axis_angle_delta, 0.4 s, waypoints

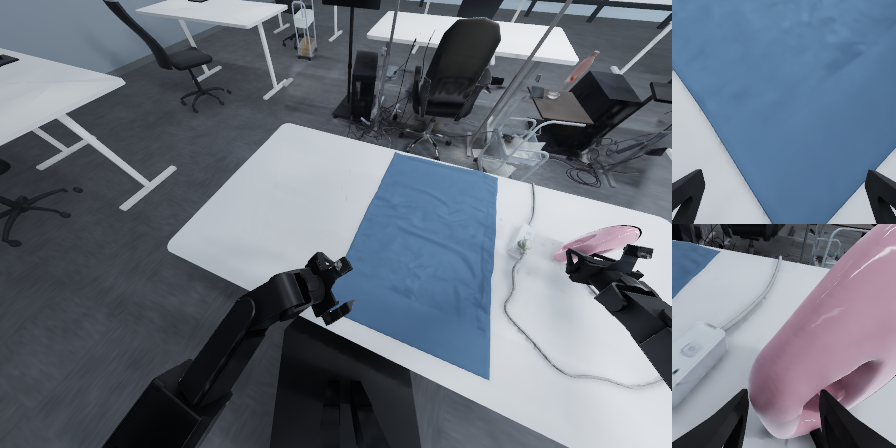R 421 -670 73, 87 -31 -39, -28 -95 13, 45. L 330 20 109, 31 -61 -73, -89 -45 0, 100. Base. Camera 217 26 590, 51 1 -86, 1 -100 -1

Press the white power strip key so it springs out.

right position: -4.0 2.0 2.0; rotation: -0.10 -0.63 0.77 0.5; gripper: 4.6
left position: -0.1 0.0 0.0; rotation: 0.68 0.63 -0.37 0.2; gripper: 10.0
base: 0.0 0.0 0.0
